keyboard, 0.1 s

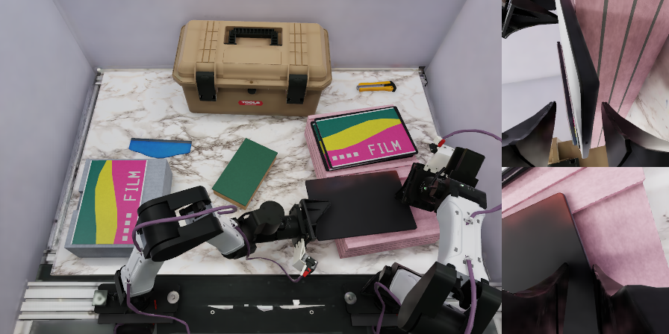R 393 849 392, -6 80 59, 96 21 -20, 27. L 182 865 355, 97 20 16, -20 98 -4, 47. Camera 960, 0 87 49, 100 0 0

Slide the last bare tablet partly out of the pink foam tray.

R> d6 r9 w1 x1
